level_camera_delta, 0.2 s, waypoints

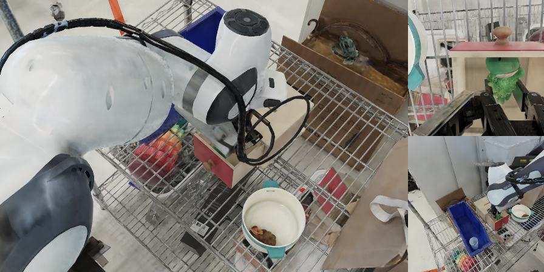R 56 825 485, -2 100 -1, -70 -1 72, 29. Camera 903, 0 86 52, 100 0 0

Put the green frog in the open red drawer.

R506518504502501497471
